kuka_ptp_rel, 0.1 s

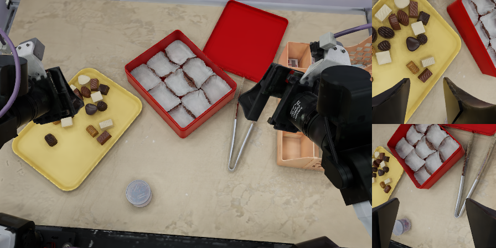R joints 18 57 60 -35 -5 28, 282 -177 263, 76 34 -55, 8 -90 -43, 87. L joints -11 63 47 -29 0 -27, 296 233 161, 69 -13 -71, 15 -93 32, 46. Camera -3 -43 808, 38 2 -92, 7 -100 1

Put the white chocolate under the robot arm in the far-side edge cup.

L: PTP_REL {A1 0.52, A2 1.74, A3 0.24, A4 -0.69, A5 -0.86, A6 0.47}
L: GRIP(45.1)
